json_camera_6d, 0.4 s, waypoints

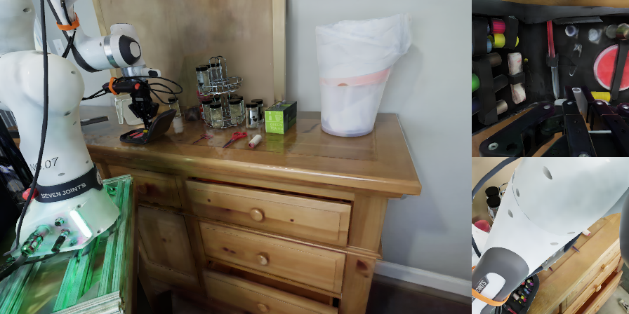R -339 -125 984, 10 90 43, -92 -8 39, 11. Camera 335, -10 -89 -44
{"arm": {"position": [-0.339, -0.125, 0.984], "rotation": [-0.384, 0.437, -0.813, -0.918, -0.084, 0.389], "gripper": 0.011}}

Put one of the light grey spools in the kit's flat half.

{"arm": {"position": [-0.341, -0.100, 1.001], "rotation": [-0.383, 0.441, -0.812, -0.918, -0.087, 0.386], "gripper": 0.000}}
